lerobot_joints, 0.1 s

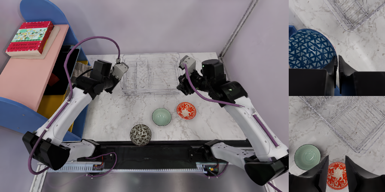R joints 22 66 71 -42 -16 -16, 283 -145 277, 61 57 -56, 71 -70 6, 31. L joints -23 74 73 -46 -7 24, 322 205 228, 66 -16 -74, -57 -75 -34, 4. Camera -112 13 858, 50 3 -87, 0 -100 -3
{"right_j1.pos": 21.6, "right_j2.pos": 65.6, "right_j3.pos": 71.4, "right_j4.pos": -42.1, "right_j5.pos": -16.5, "right_j6.pos": -16.3, "right_grip.pos": 37, "left_j1.pos": -22.8, "left_j2.pos": 74.2, "left_j3.pos": 72.8, "left_j4.pos": -46.1, "left_j5.pos": -6.5, "left_j6.pos": 24.1, "left_grip.pos": 4}

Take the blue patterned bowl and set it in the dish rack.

{"right_j1.pos": 27.9, "right_j2.pos": 84.0, "right_j3.pos": 92.6, "right_j4.pos": -56.5, "right_j5.pos": -17.5, "right_j6.pos": -9.1, "right_grip.pos": 35, "left_j1.pos": -37.2, "left_j2.pos": 73.5, "left_j3.pos": 75.0, "left_j4.pos": -52.5, "left_j5.pos": -1.0, "left_j6.pos": 31.3, "left_grip.pos": 0}
